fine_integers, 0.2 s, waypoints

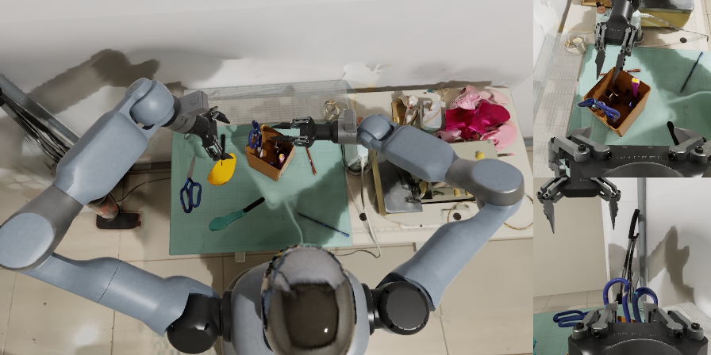R 506 16 196, 12 97 -20, 99 -14 -5, 32. L 450 138 284, 4 -50 -87, -100 -7 0, 103. Camera 37 49 1267, 29 0 -96, -5 -100 -1
50578,1556,19566,-14844,-12381,-11525,3205,44994,13797,28379,20053,-18636,5335,10320

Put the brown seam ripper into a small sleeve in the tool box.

50509,1343,19578,-15164,-11994,-11712,3241,45004,13776,28378,20050,-18652,5329,10320
